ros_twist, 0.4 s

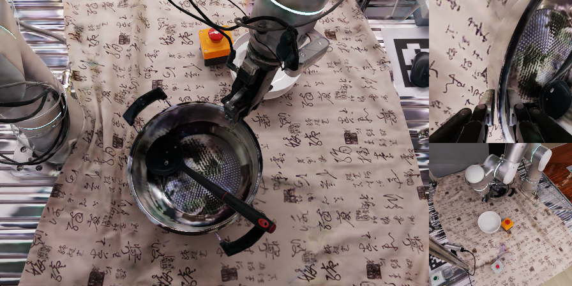R 407 -18 114, -23 -23 -95, -67 -67 32, 13. Camera 361 -347 832, 0 36 -93, 100 0 0

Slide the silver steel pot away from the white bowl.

twist: {linear: {x: -0.060, y: 0.054, z: -0.061}, angular: {x: -0.01, y: -0.02, z: -0.41}}
gripper: {position: 0.000}
